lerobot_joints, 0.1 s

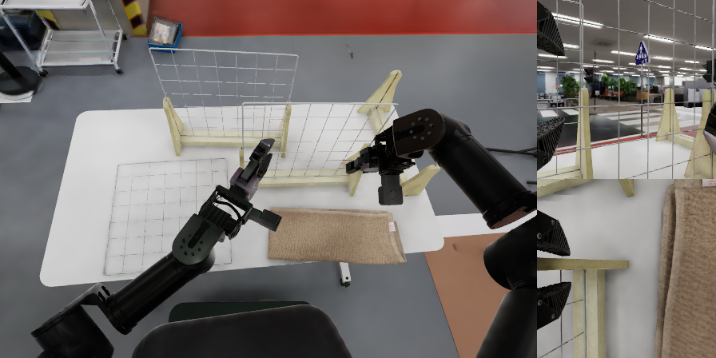R joints -76 -49 80 -66 69 -61 29, 551 -348 93, 27 1 -96, -3 100 0, 32. L joints -21 19 -52 -94 -66 19 1, 567 -75 202, 85 -52 -1, -1 0 -100, 71. Camera 135 -5 866, 44 -8 -89, -3 -100 7
{"right_j1.pos": -75.9, "right_j2.pos": -49.4, "right_j3.pos": 80.4, "right_j4.pos": -65.7, "right_j5.pos": 69.4, "right_j6.pos": -60.6, "right_j7.pos": 29.4, "right_grip.pos": 33, "left_j1.pos": -21.3, "left_j2.pos": 18.6, "left_j3.pos": -52.2, "left_j4.pos": -94.0, "left_j5.pos": -66.0, "left_j6.pos": 18.9, "left_j7.pos": 0.5, "left_grip.pos": 76}

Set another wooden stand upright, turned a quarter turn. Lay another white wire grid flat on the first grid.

{"right_j1.pos": -76.4, "right_j2.pos": -48.8, "right_j3.pos": 80.8, "right_j4.pos": -64.9, "right_j5.pos": 70.2, "right_j6.pos": -61.4, "right_j7.pos": 28.8, "right_grip.pos": 0, "left_j1.pos": -21.5, "left_j2.pos": 18.5, "left_j3.pos": -52.2, "left_j4.pos": -93.9, "left_j5.pos": -66.0, "left_j6.pos": 18.9, "left_j7.pos": 0.4, "left_grip.pos": 34}
